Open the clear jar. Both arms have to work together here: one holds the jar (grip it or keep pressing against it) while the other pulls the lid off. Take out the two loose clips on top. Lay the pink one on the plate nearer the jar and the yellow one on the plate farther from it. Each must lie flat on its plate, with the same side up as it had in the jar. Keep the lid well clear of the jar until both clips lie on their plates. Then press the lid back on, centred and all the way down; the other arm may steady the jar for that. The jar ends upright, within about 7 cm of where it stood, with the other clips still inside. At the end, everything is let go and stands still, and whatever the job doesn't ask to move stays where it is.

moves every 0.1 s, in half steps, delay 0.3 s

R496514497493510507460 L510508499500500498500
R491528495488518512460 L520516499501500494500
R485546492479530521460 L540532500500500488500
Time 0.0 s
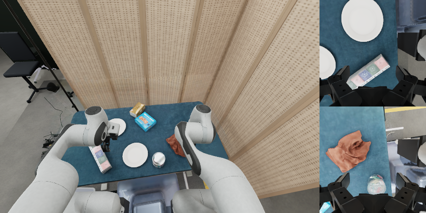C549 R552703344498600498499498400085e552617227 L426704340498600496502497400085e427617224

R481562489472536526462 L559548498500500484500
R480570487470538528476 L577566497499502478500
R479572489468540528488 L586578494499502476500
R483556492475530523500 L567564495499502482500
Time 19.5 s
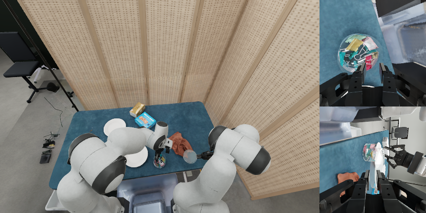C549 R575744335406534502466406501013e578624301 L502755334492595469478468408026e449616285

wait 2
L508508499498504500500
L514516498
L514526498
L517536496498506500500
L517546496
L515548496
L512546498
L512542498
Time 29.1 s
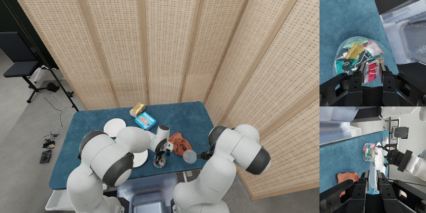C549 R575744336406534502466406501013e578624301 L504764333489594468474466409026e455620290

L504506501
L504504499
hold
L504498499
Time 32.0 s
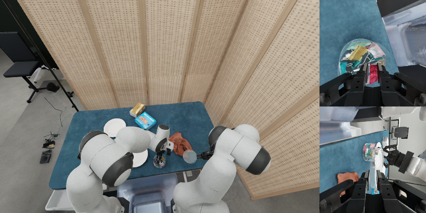C549 R575744336406534502466406501013e578624301 L506762335492595469476467409017e454620290

L397480518506522503490
L380488517508526503490
L401490512508522503490
L401492516510522499490
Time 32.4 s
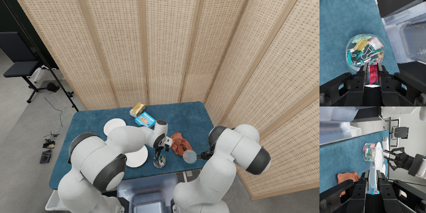C549 R575744336406534502466406501013e578624301 L502754338494595470473470408017e449617286

L400494518512524500490
L392498521512528498490
L409496513510524499490
L409506513510524499490
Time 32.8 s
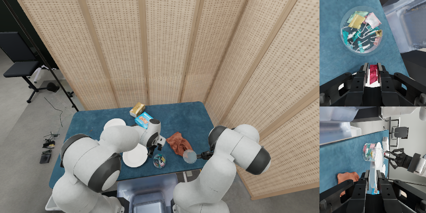C549 R575744336406534502466406501013e578624301 L489754341492596473467471410017e444615284

L409516515510526499490
L413522514512526500490
L417530513510526499490
L428532510510524501490
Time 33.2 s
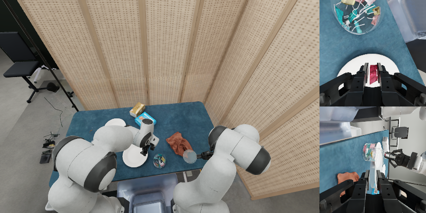C549 R575744336406534502466406501013e578624301 L478756345492597477460475412017e441614283

L438532507508522501490
L449532507506520501490
L459530506504520503490
L463528507504518503490
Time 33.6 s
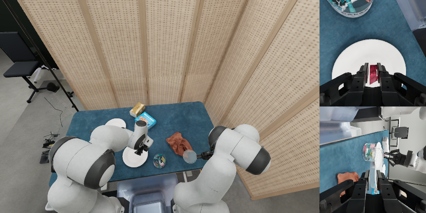C549 R575744336406534502466406501013e578624301 L468760347492598482454480414017e439614284

L469526508503516505490
L469524508503516505490
L469524506503516505490
L469524506504516503490
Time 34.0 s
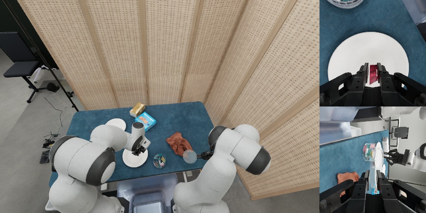C549 R575744336406534502466406501013e578624301 L464764348493598484450482415017e439614286

L469524504504514503490
L473518504502514502490
L477512503501512504490
L482508501501512504490
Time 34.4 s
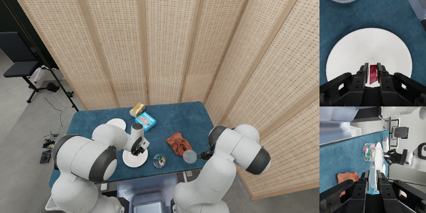C549 R575744336406534502466406501013e578624301 L463766349492599485448484416017e440615288

L484506502501512504490
L484506502501512504490
L484506502501512504490
L486506502502508502490
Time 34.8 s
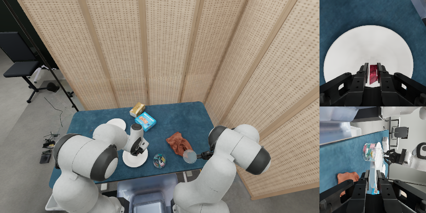C549 R575744336406534502466406501013e578624301 L462767349492599486447484417017e440616289

L490504501
L494504499
hold
hold
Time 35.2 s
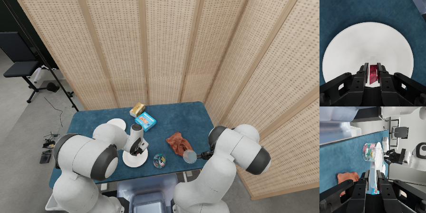C549 R575744336406534502466406501013e578624301 L460768349490599487444484419017e440616289

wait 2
L500506500
L500512500
L500514500
L500518500
L502520500
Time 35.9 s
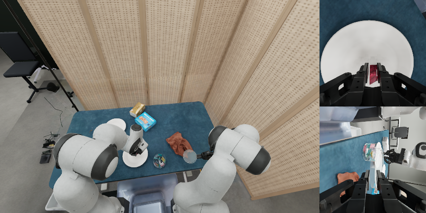C549 R575744336406534502466406501013e578624301 L460768349490599487444484419017e440616289

L502518500
L502516500
L504516503
L504510503
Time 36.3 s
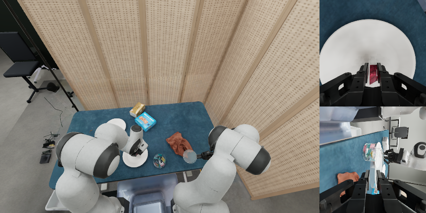C549 R575744336406534502466406501013e578624301 L459771349490599487444484419016e441617291

L506506503
L506502503498500500514
L505500505498500500512
L505500505498500500512
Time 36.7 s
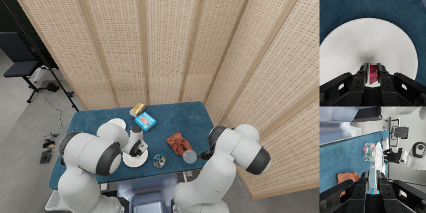C549 R575744336406534502466406501013e578624301 L459773348490599487443484419016e442618293

L505500505498498500505
L505500505
L506500503
L506500503
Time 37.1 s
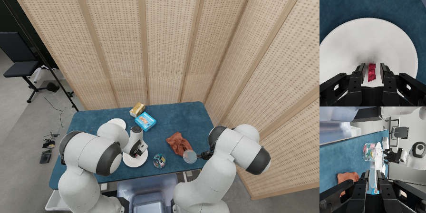C549 R575744336406534502466406501013e578624301 L459773348490599487443484419029e442618293

L504502499
L502500498
L503500496
hold
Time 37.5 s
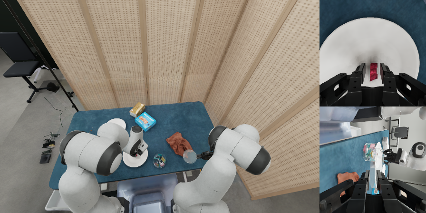C549 R575744336406534502466406501013e578624301 L459773349490599487443484419029e442618293

L503498496
hold
hold
hold
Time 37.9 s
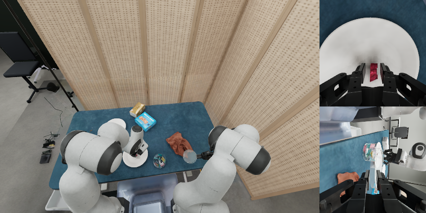C549 R575744336406534502466406501013e578624301 L459773349489599486443483419029e442618294

hold
L502480500
L502464498
L516430498507502495500
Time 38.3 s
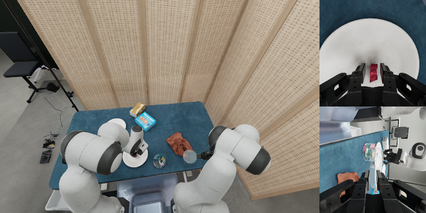C549 R575744336406534502466406501013e578624301 L460773349490598486444483419029e442618293

L531402494514504490500
L565384485525504481500
L589378470532506476500
L599406457529504478500
L600436452529504480500
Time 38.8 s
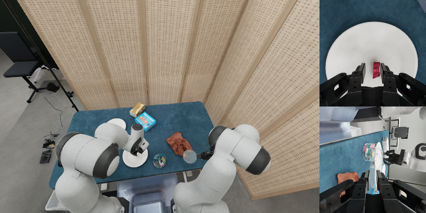C549 R575744336406534502466406501013e578624301 L463767351492599489443486419029e440616289

L597464455525502483500
L568484465518500486500
L569492471516500488500
L572494476518500486500
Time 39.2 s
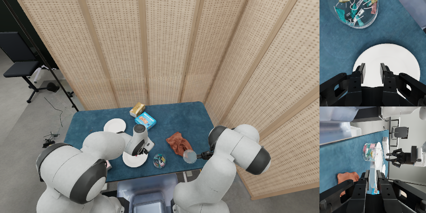C549 R575744336406534502466406501013e578624301 L478754348501600501440502420029e436611276

L584492476520500485500
L570496476518500486500
L566504475516502488500
L557508480516502490500
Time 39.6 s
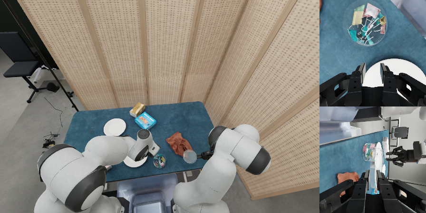C549 R575744336406534502466406501013e578624301 L489752345507599509439511421029e437611273

L555512484515502492500
L551512485513504492500
L544512486511504493500
L536510489509504493500
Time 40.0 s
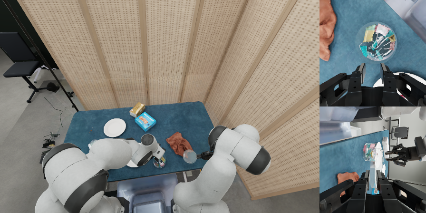C549 R575744336406534502466406501013e578624301 L499751343513598516440520422029e439611273

L527512492509504493500
L525514493509504493500
L523518495509504493500
L519520495509502493500
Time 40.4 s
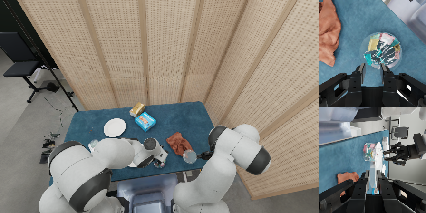C549 R575744336406534502466406501013e578624301 L505752341515597520440525424029e441612275

L519522497509502491500
L519520497507504493500
L519514497503504492500
L517510494503504494500
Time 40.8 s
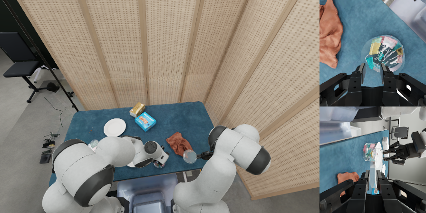C549 R575744336406534502466406501013e578624301 L507754341517596523440529425029e442612278

L515504494501504494500
L513502492501504496500
L511502492501504496500
L509502491
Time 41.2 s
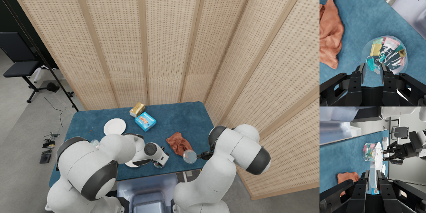C549 R575744336406534502466406501013e578624301 L507756341518595525441531425029e444614280

L507504493
L503504496
hold
hold
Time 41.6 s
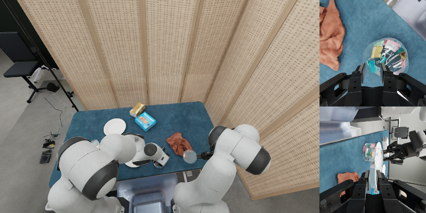C549 R575744336406534502466406501013e578624301 L509756341520595525440532426029e444614281

hold
hold
hold
hold
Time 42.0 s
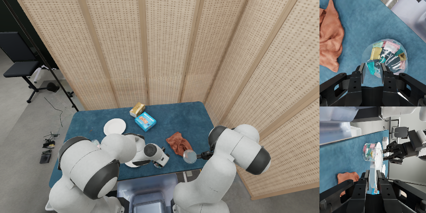C549 R575744336406534502466406501013e578624301 L509756340520595525440532427029e445614281

L494508501500500500472
L488520502500500500472
L486530502500500500473
L488538502500500500488
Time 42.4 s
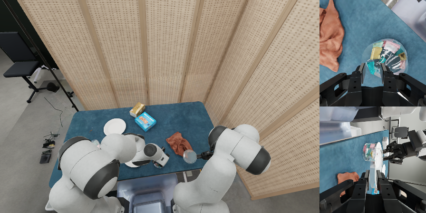C549 R575744336406534502466406501013e578624301 L509756340520595525440532426028e445614281

L494536501
L502532502
L506528503
L506524503
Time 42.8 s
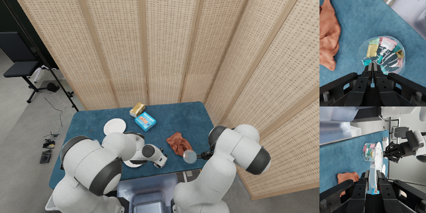C549 R575744336406534502466406501013e578624301 L506759340520595525440533427001e447615283

L503520505
L504520503
L504520503
L504516503
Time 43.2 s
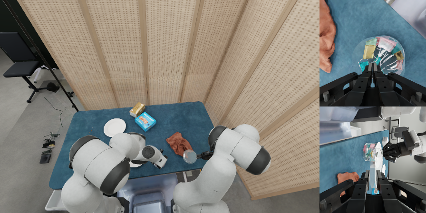C549 R575744336406534502466406501013e578624301 L506763340520595525440532427001e453617284

L504510503
L504506503
L502502502
hold
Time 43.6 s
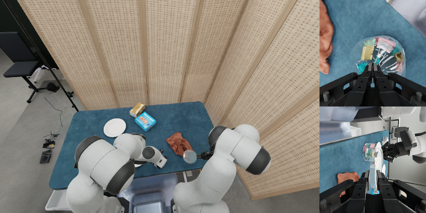C549 R575744336406534502466406501013e578624301 L506765340520595525440532427001e456619284

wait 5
L502504502
L504506503
L507504497
L511504492
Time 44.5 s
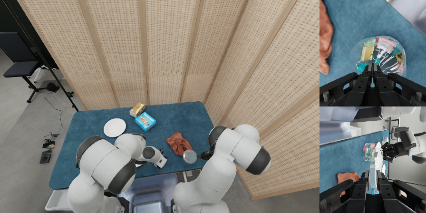C549 R575744336406534502466406501013e578624301 L506766340520595525440532427001e457619284

L512502486
L514500484
L509500481
L503500480
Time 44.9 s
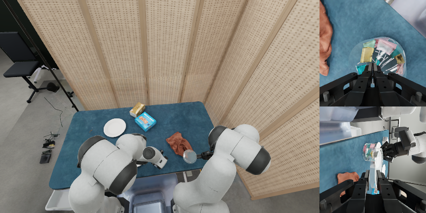C549 R575744336406534502466406501013e578624301 L507766340520595525440532427001e459620284

L499500478
L496502473
L492502469
L491502466
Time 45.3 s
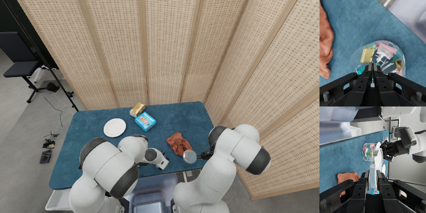C549 R575744336406534502466406501013e578624301 L510766338520594526439533428001e460620281

L490502472
L489502478
L490502484
L490502486
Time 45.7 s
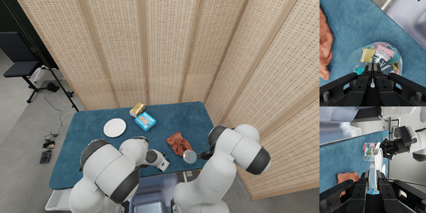C549 R575744336406534502466406501013e578624301 L510766335520594526439533428001e461620279

L487492490
L487482492
L490470497
L492458501
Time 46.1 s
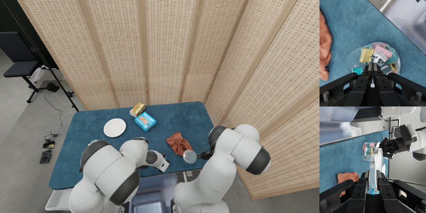C549 R575744336406534502466406501013e578624301 L510766335520594526440533427001e462619279

L490458499
L488460498
L488470496
L490478497
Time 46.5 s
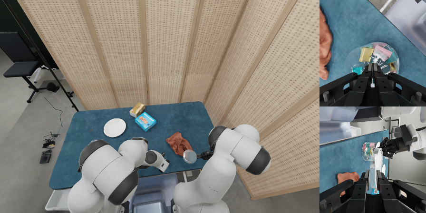C549 R575744336406534502466406501013e578624301 L510765335520594526441533426001e460618279

L494488499497504506499
L498492502495504507499
L499492506495504507499
L502488516497504506529
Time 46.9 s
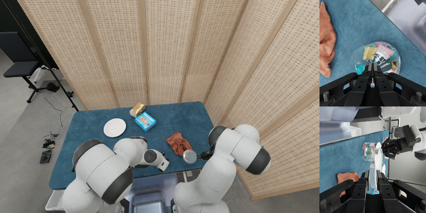C549 R575744336406534502466406501013e578624301 L510763335521594526442533425001e456617279

L503486523499504506529
L503484521499504506528
L500484516501504508515
L496486512501504506500
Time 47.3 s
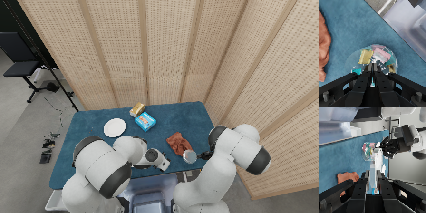C549 R575744336406534502466406501013e578624301 L511765334520596522442529424016e454617283

L494484511503504507500
L494484511503504505500
L494484511503504505500
L497484510501504504500
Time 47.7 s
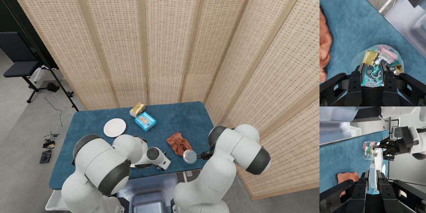C549 R575744336406534502466406501013e578624301 L511765335519596521442528424030e453618284

L497484508
L497488506
L497494504
hold
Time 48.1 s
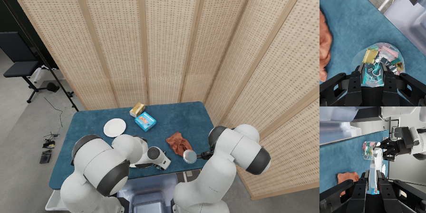C549 R575744336406534502466406501013e578624301 L511764336517596521440527425030e452617284

L499504494
L499506492
L499506494
L497506495
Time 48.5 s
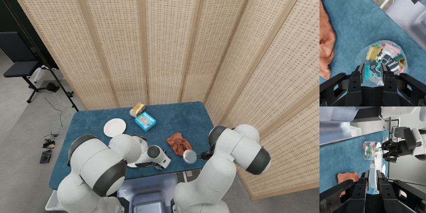C549 R575744336406534502466406501013e578624301 L511762337517596522440528425030e450616283

L496506497
L498504498
hold
hold
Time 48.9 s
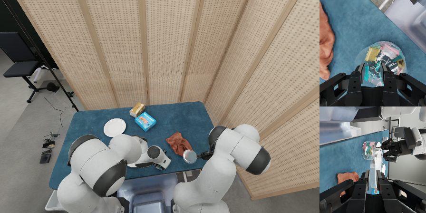C549 R575744336406534502466406501013e578624301 L511763336517596521439527425030e450616283

hold
hold
L502498502500500500470
L502496502500500500470
L499496504495506505471
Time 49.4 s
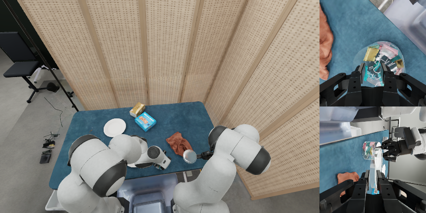C549 R575744336406534502466406501013e578624301 L510763336517596521440527425030e450616283

L497496508488512510487
L494496511484516514500
L495490518484516516500
L499486518490512513500
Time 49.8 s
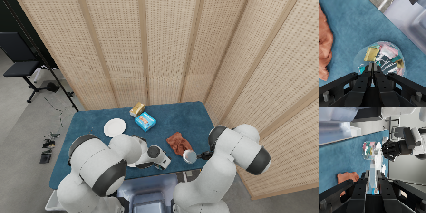C549 R575744336406534502466406501013e578624301 L510763336516597519438525425001e450616284

L506486515495506507499
L509494507
L510502503
L508508503
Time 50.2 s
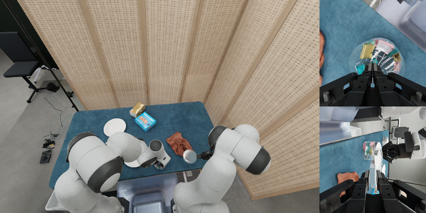C549 R575744336406534502466406501013e578624301 L509764337511599511432515428001e447616286

L505512505
L505516505
L507518505
L507516505
L509512507
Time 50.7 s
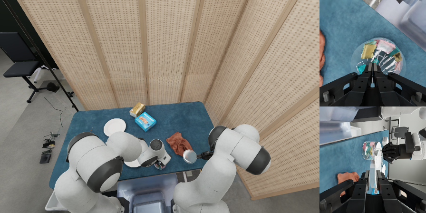C549 R575744336406534502466406501013e578624301 L509764337510599510431514429001e447616286

L511508508
L513506510
L513504510
L513504508
